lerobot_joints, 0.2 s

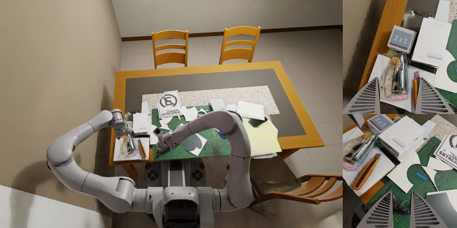R joints 41 -4 -131 -119 151 -10 -37, 428 109 117, 37 22 -90, 72 -68 14, 40. L joints -65 65 163 -115 -167 28 57, 448 344 157, 16 6 -99, 36 -93 0, 90. Camera -114 38 1359, 52 0 -85, 0 -100 0
{"right_j1.pos": 41.2, "right_j2.pos": -3.8, "right_j3.pos": -130.6, "right_j4.pos": -118.8, "right_j5.pos": 150.9, "right_j6.pos": -10.5, "right_j7.pos": -36.9, "right_grip.pos": 33, "left_j1.pos": -65.1, "left_j2.pos": 65.1, "left_j3.pos": 163.3, "left_j4.pos": -115.3, "left_j5.pos": -167.4, "left_j6.pos": 28.0, "left_j7.pos": 56.9, "left_grip.pos": 75}

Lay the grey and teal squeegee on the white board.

{"right_j1.pos": 42.9, "right_j2.pos": -7.8, "right_j3.pos": -134.5, "right_j4.pos": -109.8, "right_j5.pos": 137.8, "right_j6.pos": -29.5, "right_j7.pos": -22.7, "right_grip.pos": 35, "left_j1.pos": -64.6, "left_j2.pos": 66.4, "left_j3.pos": 164.7, "left_j4.pos": -119.3, "left_j5.pos": -164.3, "left_j6.pos": 23.5, "left_j7.pos": 56.6, "left_grip.pos": 69}
